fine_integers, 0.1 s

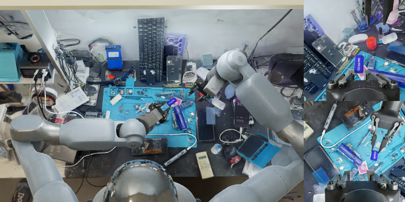R 467 -205 198, 2 28 -96, 58 78 24, 38. L 466 -101 124, 62 -49 -62, -75 -61 -27, 22. Camera 14 -15 1269, 38 -1 -93, -1 -100 1
46685,-20458,19772,-9253,-29040,-4286,3804,46577,-10105,12421,23650,-13216,13021,2204

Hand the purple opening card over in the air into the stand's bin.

46690,-20483,19771,-9248,-29031,-4297,3662,46307,-12776,12922,23785,-12211,13829,1074
